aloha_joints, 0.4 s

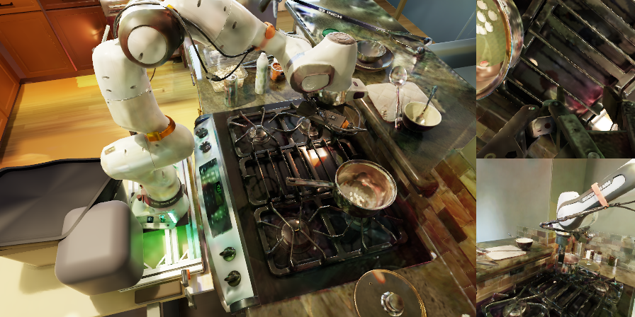R joints -78 -13 79 -125 8 130 -41, 556 12 392, 12 -9 -99, -61 78 -15, 44. Camera 144 -530 1105, 12 58 -80, 98 -20 0
[-1.364, -0.221, 1.381, -2.187, 0.140, 2.273, -0.724, 0.50]

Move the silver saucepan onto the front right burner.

[-1.511, -0.400, 1.385, -2.252, 0.209, 2.410, -0.887, 0.50]
